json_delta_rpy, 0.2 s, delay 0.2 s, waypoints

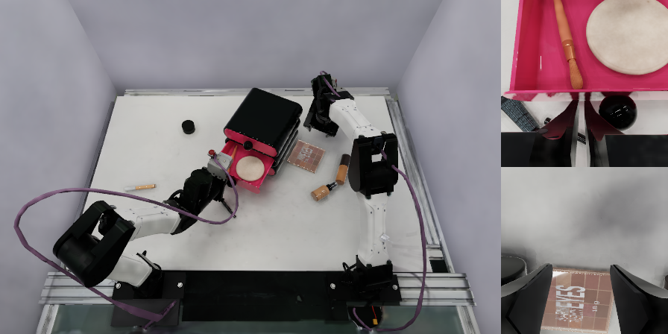R 522 -226 67, 46 -15 -87, -40 -92 -5, 56. L 311 102 82, 80 -40 -44, -46 -89 -3, 8. Camera -163 1 959, 51 2 -86, 1 -100 -2

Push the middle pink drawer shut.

{"right": {"position": {"x": 0.2, "y": 0.0, "z": 0.2}, "rotation": {"roll": 0.4, "pitch": -0.2, "yaw": 0.4}}, "left": {"position": {"x": 45.2, "y": -24.6, "z": 28.0}, "rotation": {"roll": -3.5, "pitch": -4.4, "yaw": 0.1}, "grip": 0.08}}
